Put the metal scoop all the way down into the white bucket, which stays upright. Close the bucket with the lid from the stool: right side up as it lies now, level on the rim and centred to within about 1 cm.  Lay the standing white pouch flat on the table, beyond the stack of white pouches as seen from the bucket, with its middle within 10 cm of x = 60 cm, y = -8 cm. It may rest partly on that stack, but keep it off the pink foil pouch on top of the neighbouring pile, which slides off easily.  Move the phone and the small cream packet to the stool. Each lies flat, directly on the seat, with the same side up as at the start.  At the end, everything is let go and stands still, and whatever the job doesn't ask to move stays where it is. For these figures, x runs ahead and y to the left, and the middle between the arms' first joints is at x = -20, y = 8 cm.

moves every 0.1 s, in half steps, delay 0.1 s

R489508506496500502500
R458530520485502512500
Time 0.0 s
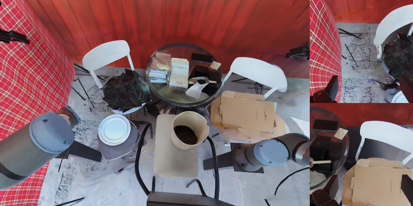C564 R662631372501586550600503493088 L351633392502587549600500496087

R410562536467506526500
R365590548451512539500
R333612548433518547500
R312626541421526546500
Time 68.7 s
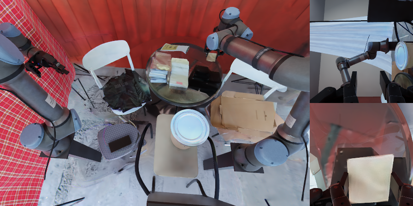C564 R600702437501600500598499480060 L392662374587500451500600499036

R408422461500460500490
R410422459500460500490
R408422459500460502490
R408422459502460502490
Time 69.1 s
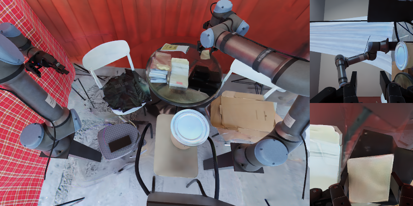C564 R584688430501600500600499505060 L392662374587500451500600499036

R408422459502462502490
R408422459502460500490
R408422459500460500490
R408422459500460500490
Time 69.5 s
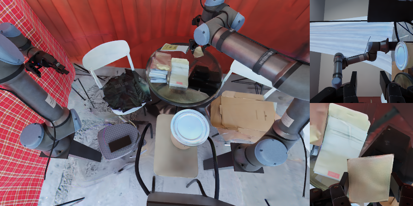C564 R568675422501600500596499530060 L392662374587500451500600499036

R408424459500462500490
R408428457500460500490
R408428459500460500490
R410428459500460500490
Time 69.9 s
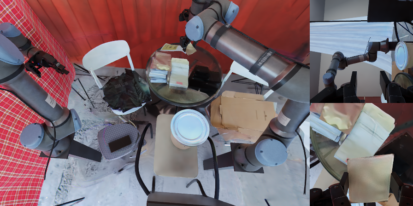C564 R551662415501600500585499552060 L392662374587500451500600499036

R408426459500460500490
R440454473500474500490
R472480487500488500490
hold
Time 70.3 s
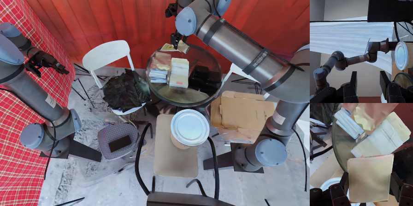C564 R540653410501600500575499566060 L392662374587500451500600499036

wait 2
R486508500500498500490
R446536501500490500490
R383580497500476500490
R321628487500462500490
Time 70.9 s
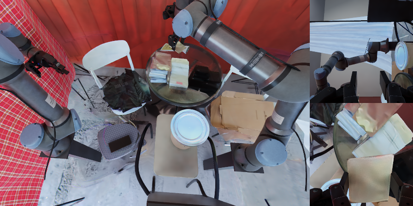C564 R532659410501600500571499570060 L392662374587500451500600499036

R274674467500452500490
R343624472500468500490
R328650452500462500490
R302688421500454500490
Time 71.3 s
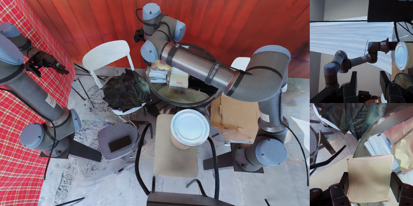C564 R501683405500600500554499584060 L392662374587500451500600499036

R323672426500458500490
R330688401498458500490
R326720371498452500490
R343698379500456500490
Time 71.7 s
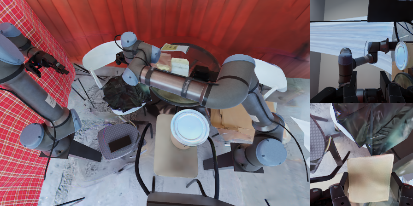C564 R465721387500600500526500597060 L392662374587500451500600499036

R370700368500456500490
R381716346500454502490
R397694360500458500490
R425682360500462500490
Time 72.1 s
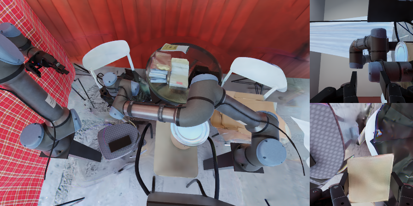C564 R443760360500600500497500600060 L392662374587500451500600499036

R440678363500464500490
R448660376500468500490
R468630395500474500490
R481604416500478500490
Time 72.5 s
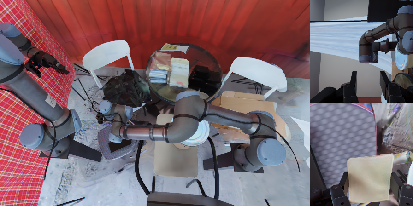C564 R435783342500600500481500598060 L392662374587500451500600499036

R483606413500478500490
R493546463500490500490
R497512490
hold
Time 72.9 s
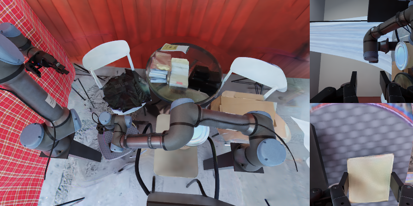C564 R433797331500600500471500596060 L392662374587500451500600499036

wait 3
R500504498
R500508498
R500512500
R500512500
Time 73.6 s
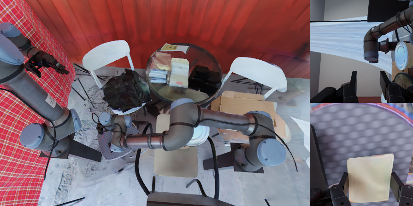C564 R433798331500600500471500596060 L392662374587500451500600499036

R500506500500500500514
R500502500500500500513
R498500500500500500513
R498500500500500500507
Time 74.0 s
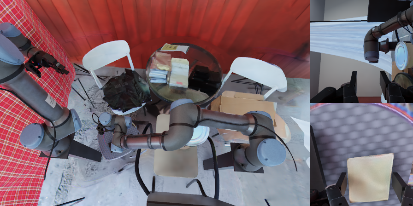C564 R433799331500600500471500596070 L392662374587500451500600499036

R500462500
R502424500
R500392500
R496388501
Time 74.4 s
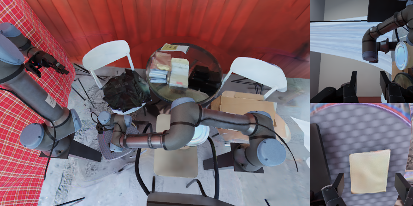C564 R433789331501600500471500596073 L392662374587500451500600499036

R498390500
R498390500
R498390500
R498390500
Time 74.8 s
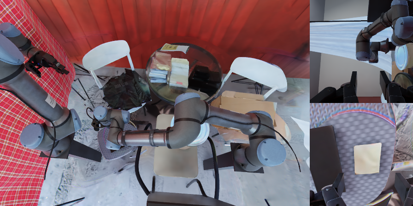C564 R433773331501600500471500596073 L392662374587500451500600499036

R498426500
R498464500
R498494500
R498496500
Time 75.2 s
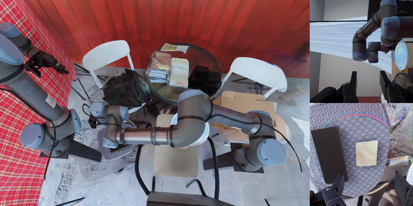C564 R433762331500600500471500596073 L392662374587500451500600499036

hold
hold
hold
hold
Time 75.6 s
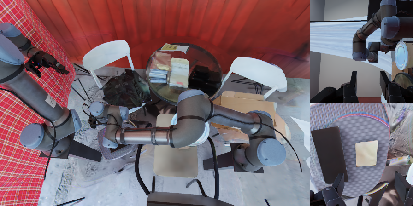C564 R432761331500600500471500596073 L392662374587500451500600499036

hold
hold
hold
hold
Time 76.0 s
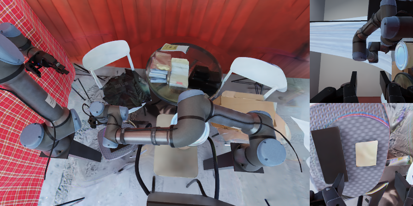C564 R432761331500600500471500596073 L392662374587500451500600499036

hold
hold
hold
hold
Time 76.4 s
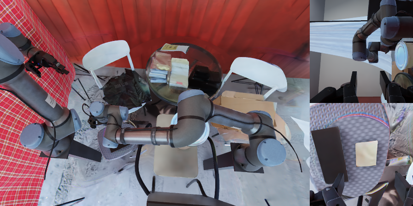C564 R432761331500600500471500596073 L392662374587500451500600499036

done
